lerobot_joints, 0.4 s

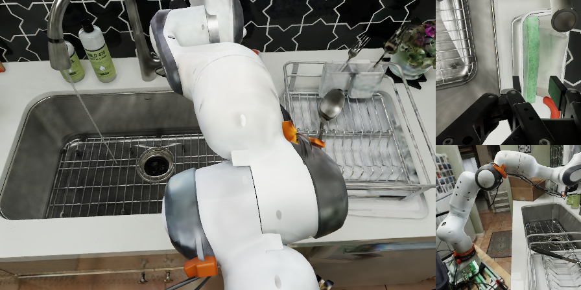R joints -36 36 -6 -73 1 128 99, 615 -536 115, 21 -26 -94, 60 -72 33, 38. Camera 129 -10 764, 36 -40 -84, -75 -66 -1
{"j1.pos": -36.2, "j2.pos": 35.8, "j3.pos": -6.0, "j4.pos": -73.3, "j5.pos": 0.5, "j6.pos": 128.2, "j7.pos": 99.1, "grip.pos": 43}

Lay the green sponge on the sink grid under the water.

{"j1.pos": -36.3, "j2.pos": 38.6, "j3.pos": -6.0, "j4.pos": -71.9, "j5.pos": 0.7, "j6.pos": 129.9, "j7.pos": 99.1, "grip.pos": 43}
